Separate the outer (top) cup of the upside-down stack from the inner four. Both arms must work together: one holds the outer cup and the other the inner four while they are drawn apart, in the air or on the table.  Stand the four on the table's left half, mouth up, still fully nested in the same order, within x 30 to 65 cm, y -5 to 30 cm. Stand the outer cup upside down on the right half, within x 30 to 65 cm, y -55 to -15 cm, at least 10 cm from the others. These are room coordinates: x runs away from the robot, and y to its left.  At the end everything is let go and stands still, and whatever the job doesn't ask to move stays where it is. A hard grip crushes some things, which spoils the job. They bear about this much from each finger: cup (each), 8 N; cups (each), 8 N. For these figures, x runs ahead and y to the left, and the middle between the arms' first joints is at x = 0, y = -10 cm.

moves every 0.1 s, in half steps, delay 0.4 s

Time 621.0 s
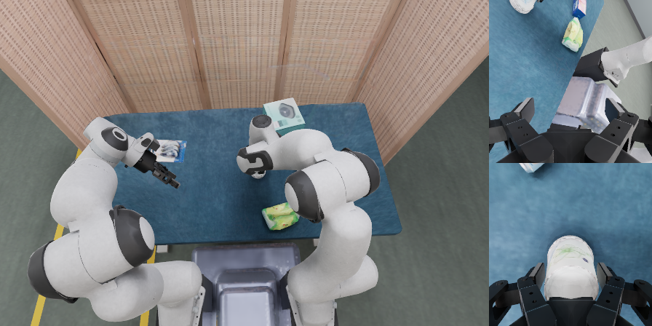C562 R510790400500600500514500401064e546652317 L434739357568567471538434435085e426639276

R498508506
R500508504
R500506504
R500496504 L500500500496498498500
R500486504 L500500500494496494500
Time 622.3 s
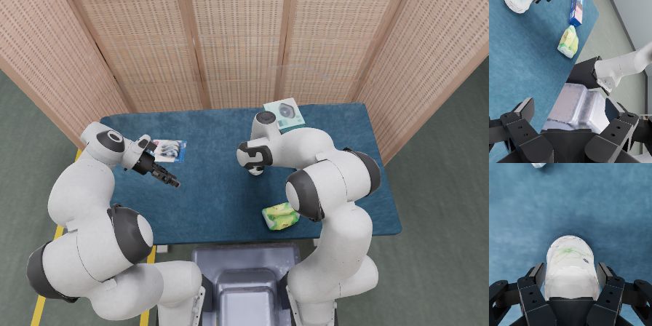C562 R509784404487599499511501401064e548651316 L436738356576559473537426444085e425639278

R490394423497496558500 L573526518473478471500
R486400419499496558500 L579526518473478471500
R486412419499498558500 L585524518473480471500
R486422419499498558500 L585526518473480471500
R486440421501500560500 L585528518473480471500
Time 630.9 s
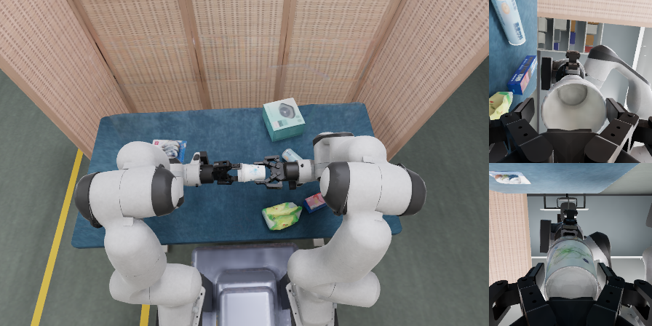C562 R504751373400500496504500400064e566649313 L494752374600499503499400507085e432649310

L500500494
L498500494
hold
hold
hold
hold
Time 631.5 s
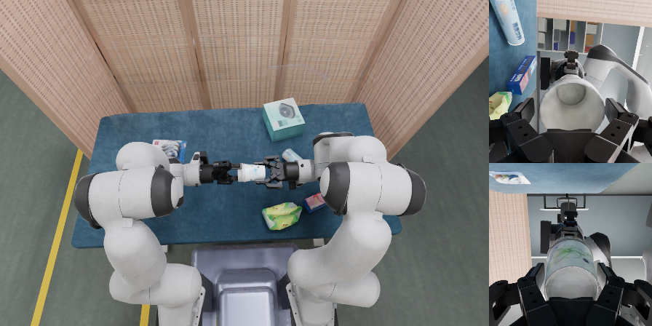C562 R504751373400500496504500400064e566649313 L494751373600499503499400507085e432649310

hold
hold
L502500500500500500487
L502500500500500500487
L502500500500500500487
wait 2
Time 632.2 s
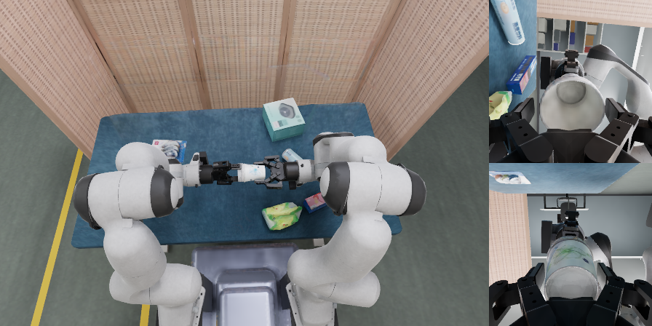C562 R504751373400500496504500400064e566649313 L493751373600499504499400507084e432648309

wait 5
L496500500
L488500499
L462500498
L438500497
L410500496
L398500495
L404500493
L434502495
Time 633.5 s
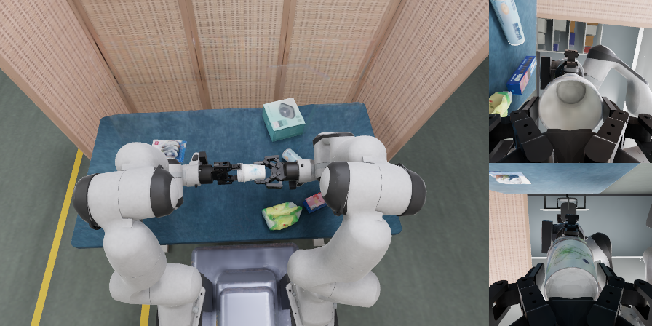C562 R504751373400500497503500400064e566649313 L492751373600499504499400508071e431648309

L448502496502506502500
L458504496502508502500
L458504498502508502500
L458504500502506500500
L460504500502506500500
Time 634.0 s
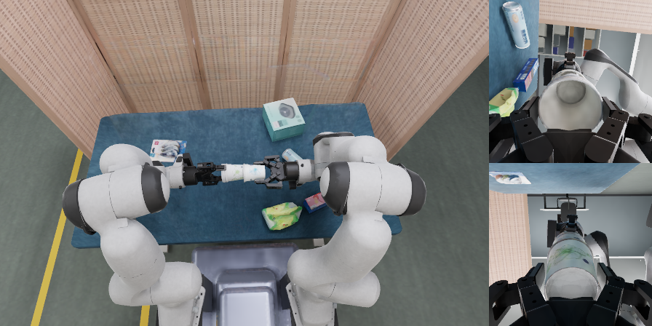C562 R504751373400500497503500400064e566649313 L477751372600499507498400508071e426648309

L464506500502506500500
L470508501502508502500
L472508501502508502500
L470510501500508502500
L468510500500508500500
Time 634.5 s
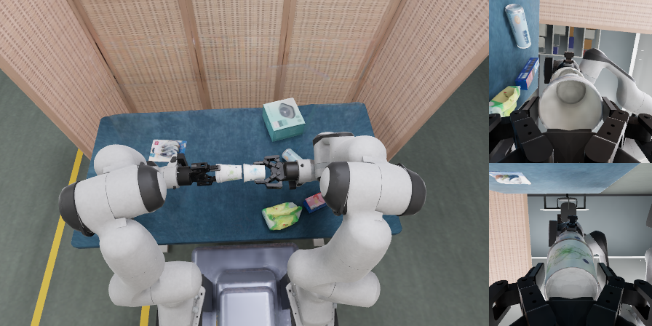C562 R504751373400500497503500400064e566649313 L472750372600499507498400508071e425648308

L472510501500506500500
L476510501500506500500
L482512501500506500500
L486512499500508500500
L486514499500508500500
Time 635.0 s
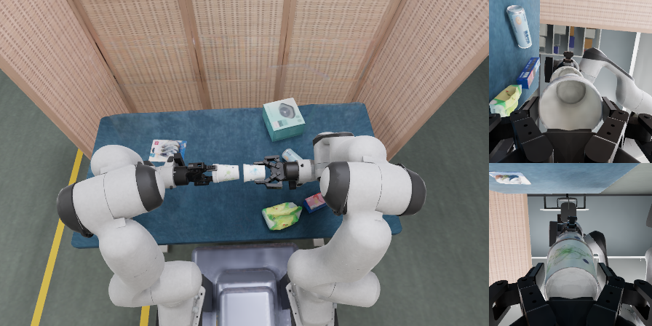C562 R504751373400500497503500400064e566649313 L469750372600499506499400507071e424648308

L486514499500508502500
L486514503
L490512506
L496508504
L500504500
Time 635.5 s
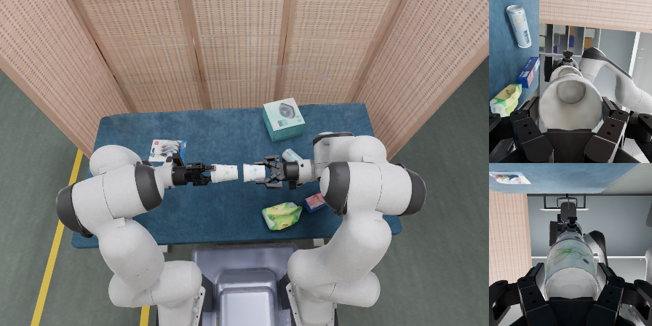C562 R504751373400500496504500400064e566649313 L468750371600499505499400507071e423649309

hold
L502498498
L502496498
L502496498
L502496498
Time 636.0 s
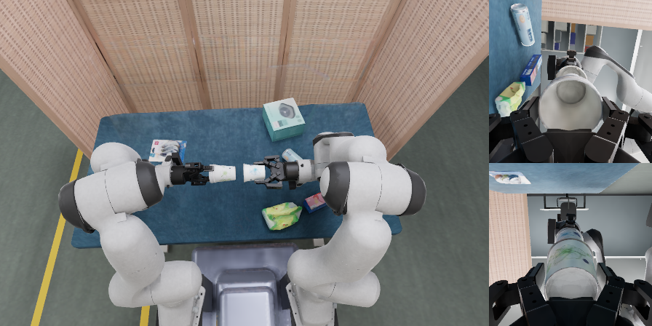C562 R504751373400500496504500400064e566649313 L466752372600500503499400508071e423650311

L502496498
L502496498
L502496498
L502496498
L502496498
L502496498
L502496498
L502498498
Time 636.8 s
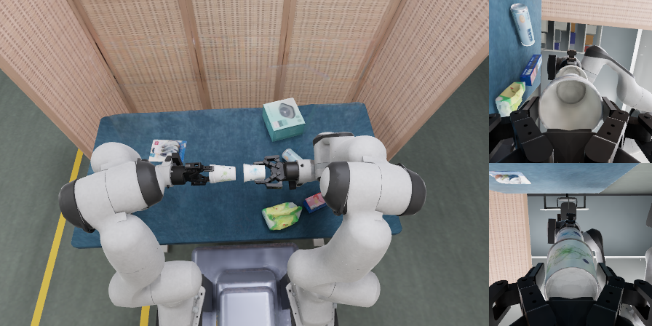C562 R504751373400500497503500400064e566649313 L466752372600499503499400507071e423650311

L502500496
L502502496
L502502496
L502502496
hold
hold
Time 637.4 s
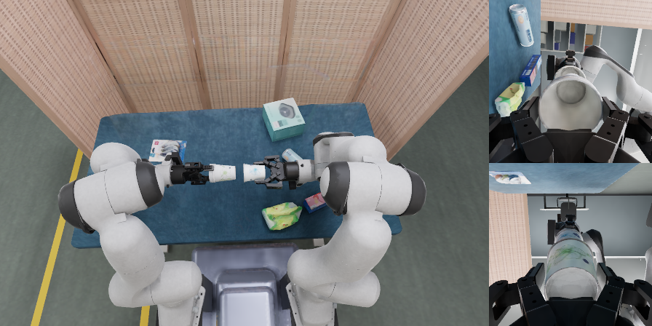C562 R504751373400500497503500400064e566649313 L466751372600499503499400507071e423650311

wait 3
R506500502500498492500 L496502502500498508500
R510502504501498484500 L494504502499498516500
R521504511502498468500 L488502501498500532500
R531504512500498452500 L482498501496500544500
R541500514501498440500 L476492503496500552500
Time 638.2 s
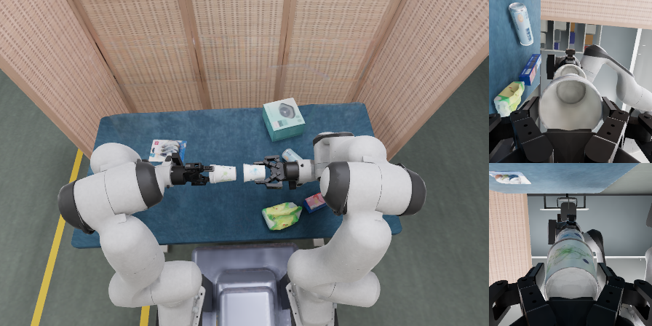C562 R504751373400500497503500400064e566649313 L467751372600500503499400507071e423649310

R545492512503500436500 L474488503495498554500
R547488512503500434500 L472488501495496554500
R550490510503500434500 L472492499495496554500
R550494508503500434500 L474496497495496554500
R552498510503502434500 L476498497495498554500
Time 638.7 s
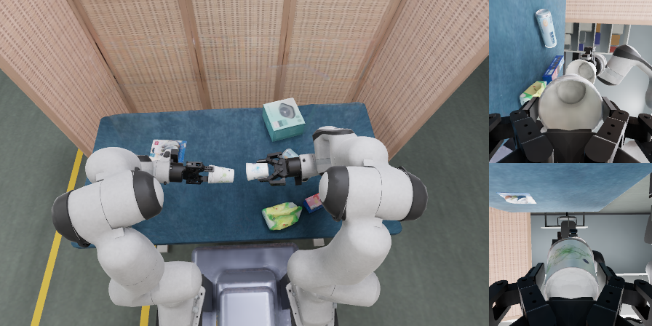C562 R509754377402521496504500400064e563646306 L463753373596527502526404507071e425644299

R551508512503502436500 L478506499495498554500
R549516516503502436500 L478512501495498556500
R549534516505502436500 L476528501495496556500
R549550518505502436500 L476540501495496556500
R545564516505502438500 L478552499495496554500
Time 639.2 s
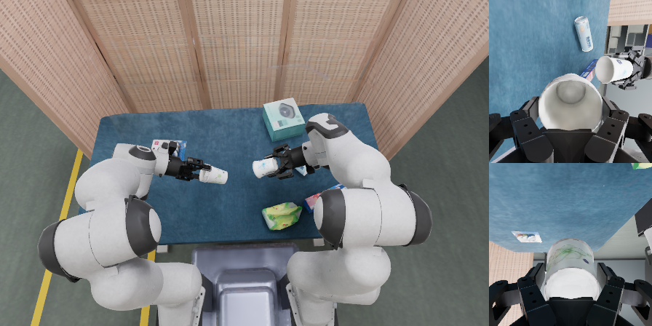C562 R518753380417556495505499400064e558641293 L457753373581559502559419507071e428640282

R543574516505502438500 L480562499495496554500
R535584512505502438500 L486568499495496554500
R528592507505502438500 L490570500495496554500
R518596505505502440500 L496570500493496554500
R510594502505502442500 L500574502493496554500
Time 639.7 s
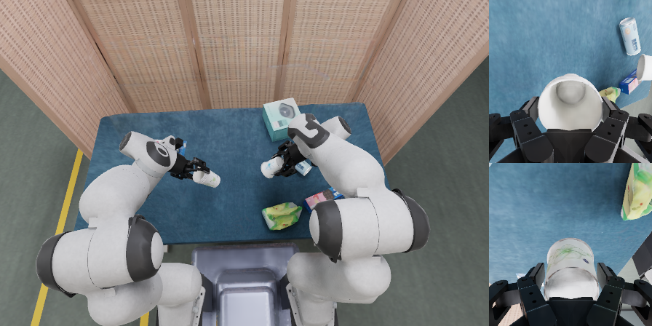C562 R526762384444583496505499400064e556640291 L451760374553584502584447508071e431639275

R506590502507502444500 L502576504494496552500
R504584504506502448500 L504580506494496550500
R500576506508502460500 L504578508494496538500
R498568508507502472500 L502574508495496526500
R500554510509502486500 L498564510495496514500
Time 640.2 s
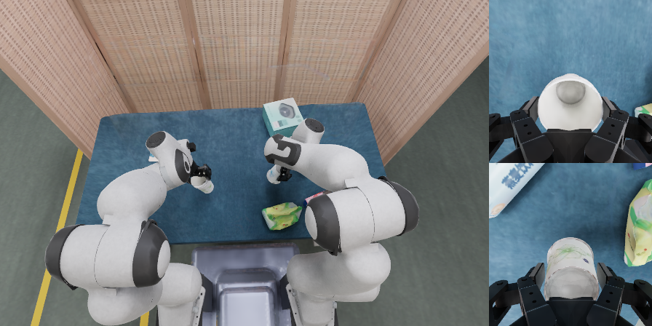C562 R530779384480598496505497400064e554642298 L449770372519598502598481509071e434639277

R503544512508502494500 L494556510496494506500
R503528516508502498500 L493544512496494502500
R501516516506502498500 L496534510496494502500
R497504516506502498500 L498526510496494502500
R495498516508500498500 L500520510498494500500
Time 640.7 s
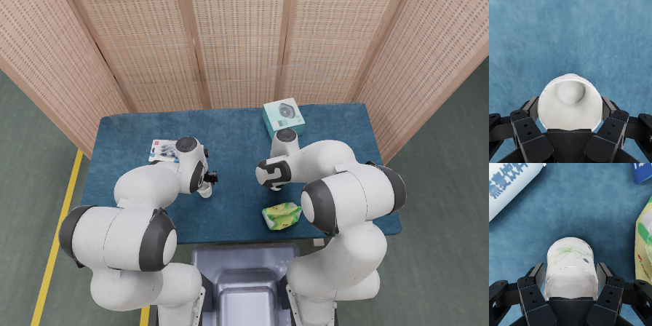C562 R530792383499600497505497400064e554646307 L450780372500600501600499508071e436640285

R493496516508500498521 L499518512498494500513
R495496514508500500521 L500518510498496500513
R495496514508502500519 L500518508496496500513
R498498510506502500507 L500518508
R498500506 L502514510
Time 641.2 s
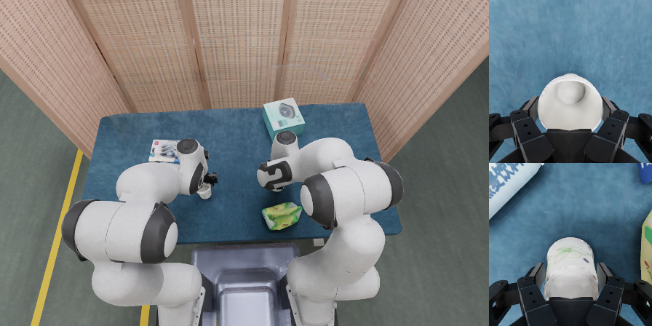C562 R531794383500600497505497400066e554647310 L449782372500600501600500508072e436641288

R500500500 L502508510
L504502508
L502498504
L500496500
L498496496
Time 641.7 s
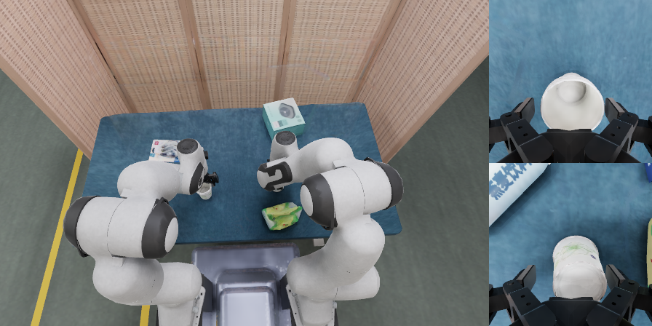C562 R530794385500600500504500400084e554647310 L449784373500600500599500510084e436641290

L498496496
R500486498 L498480496
R500470498 L498466496
R500436498 L498432494
R500400498 L498398492
R500378496 L498380490
R500368492 L501374488
